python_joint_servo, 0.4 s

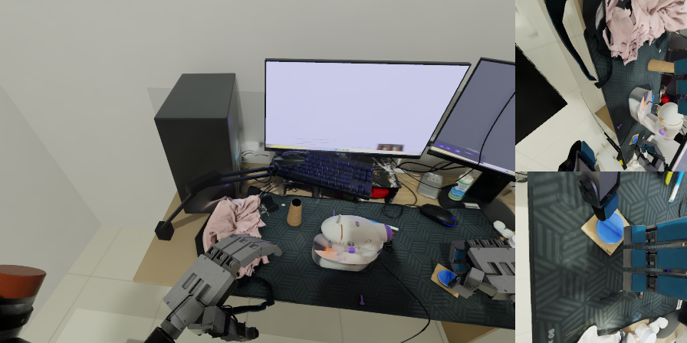R joints 114 -29 -2 91 -71 -73 -43, 454 -557 49, 5 -10 -99, -76 64 -11, 21, tips -98 -68 135, -92 -101 129, -66 -116 124, -41 -132 122. L joints -121 -86 13 105 70 -70 72, 344 23 155, 0 -42 -91, 99 -10 5, 145, tips -105 36 147, -158 206 126, -127 221 126, -95 235 127. Torso joints 525. Base. Camera 128 1 744, 75 1 -66, 0 -100 -1
right.servo_j([1.986, -0.501, -0.031, 1.580, -1.232, -1.276, -0.750])
right.gripper.move(0.021)
right.move_thumb(-0.098, -0.068, 0.135)
right.move_index(-0.092, -0.101, 0.129)
right.move_middle(-0.066, -0.116, 0.124)
right.move_ring(-0.041, -0.132, 0.122)
left.servo_j([-2.110, -1.503, 0.229, 1.827, 1.219, -1.219, 1.250])
left.gripper.move(0.145)
left.move_thumb(-0.105, 0.036, 0.147)
left.move_index(-0.158, 0.206, 0.126)
left.move_middle(-0.127, 0.221, 0.126)
left.move_ring(-0.095, 0.235, 0.127)
torso.move(0.525)
base.move(0.000, 0.000, 0.000)

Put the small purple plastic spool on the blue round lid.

right.servo_j([1.984, -0.499, -0.024, 1.601, -1.227, -1.277, -0.771])
right.gripper.move(0.024)
right.move_thumb(-0.098, -0.068, 0.134)
left.gripper.move(0.144)
left.move_thumb(-0.104, 0.036, 0.147)
left.move_middle(-0.127, 0.222, 0.126)
left.move_ring(-0.095, 0.234, 0.127)
